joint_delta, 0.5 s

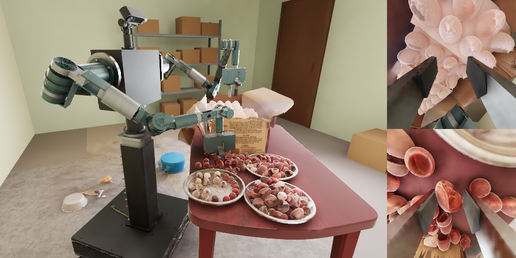R joints -39 108 38 -48 31 90 111, 459 46 39, 4 6 -100, -88 -47 -6, 35. L joints -141 -72 121 -111 -58 138 -23, 450 374 327, 0 0 -100, -58 -82 0, 40. Camera 672 -925 578, -32 88 -34, 94 34 0

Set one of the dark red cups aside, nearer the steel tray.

R500500500500500499500515 L500500500500500500500499
